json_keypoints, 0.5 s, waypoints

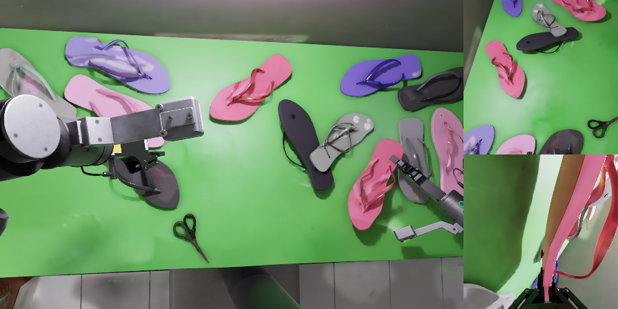R 344 -335 57, 70 51 -50, 17 57 81, 4. L 359 244 271, 8 -45 -89, -99 -17 0, 29. Camera 302 203 848, 7 -15 -99, -1 -99 15
{"right": {"points": [260.2, -396.4, 117.9, 341.6, -341.7, 47.8, 345.6, -328.2, 67.1]}, "left": {"points": [349.5, 297.6, 377.3, 334.9, 239.5, 270.5, 383.0, 247.9, 270.6]}}

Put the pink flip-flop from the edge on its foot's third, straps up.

{"right": {"points": [258.3, -396.6, 101.2, 337.3, -349.1, 20.4, 345.5, -320.5, 61.0]}, "left": {"points": [348.4, 297.6, 377.1, 333.9, 239.9, 270.0, 383.2, 248.2, 270.5]}}
